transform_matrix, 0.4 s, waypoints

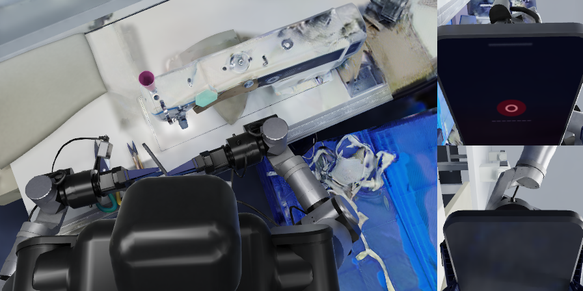R 181 41 174, -34 94 4, 1 -3 100, 74. L 194 77 175, 24 -97 -5, 4 -4 100, 95. Camera 120 -81 1226, 12 0 -99, -6 -100 0
right matrix: -0.939 0.012 -0.345 0.181 -0.345 -0.035 0.938 0.041 -0.001 0.999 0.037 0.174; gripper: 0.074
left matrix: 0.971 0.038 0.235 0.194 0.237 -0.038 -0.971 0.077 -0.028 0.999 -0.046 0.175; gripper: 0.095

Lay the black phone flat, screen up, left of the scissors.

right matrix: -0.938 0.004 -0.347 0.182 -0.346 -0.032 0.938 0.041 -0.008 0.999 0.031 0.174; gripper: 0.033
left matrix: 0.971 0.038 0.234 0.196 0.236 -0.040 -0.971 0.067 -0.027 0.999 -0.047 0.174; gripper: 0.096
